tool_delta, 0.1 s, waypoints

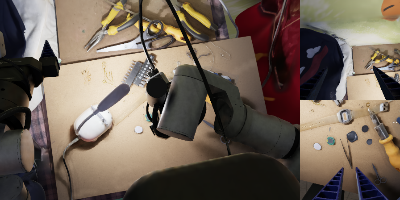R 65 980 95, -3 100 1, 87 2 50, 28. L -259 791 234, -5 58 81, 100 -2 8, 103. Camera 1033, 0 99 16, 100 0 0

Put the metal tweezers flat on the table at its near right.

R496495503497497499500
